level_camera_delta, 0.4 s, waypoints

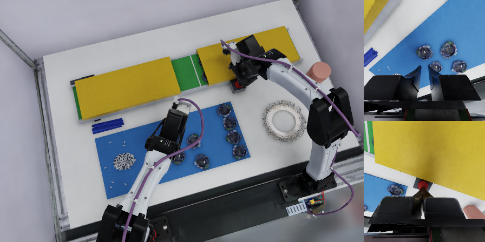R 223 995 459, -22 93 28, 79 0 61, 0. L -36 979 230, 7 89 46, 96 6 -27, 20. Camera 1052, 0 96 29, 100 0 0

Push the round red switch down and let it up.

R426441529520509512541 L370505492463552519501
